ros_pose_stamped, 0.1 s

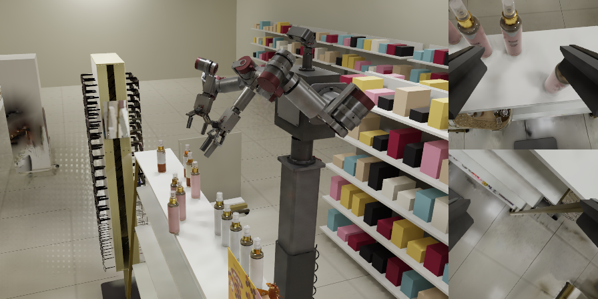R 323 -468 134, 32 1 -95, 60 -78 20, 82. L 446 94 232, 62 -4 -79, -8 -100 -1, 59. Camera 942 1675 848, -32 -88 -34, -94 34 0
right_pose: {position: {x: 0.3234, y: -0.4675, z: 0.1343}, orientation: {x: 0.930, y: 0.331, z: 0.154, w: 0.051}}
right_gripper: {position: 0.0823}
left_pose: {position: {x: 0.4465, y: 0.0936, z: 0.2321}, orientation: {x: 0.944, y: -0.038, z: 0.327, w: 0.010}}
left_gripper: {position: 0.0591}

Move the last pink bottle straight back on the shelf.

right_pose: {position: {x: 0.3235, y: -0.4673, z: 0.1343}, orientation: {x: 0.930, y: 0.331, z: 0.154, w: 0.050}}
left_pose: {position: {x: 0.4442, y: 0.0791, z: 0.2173}, orientation: {x: 0.944, y: -0.051, z: 0.327, w: 0.009}}
left_gripper: {position: 0.0601}
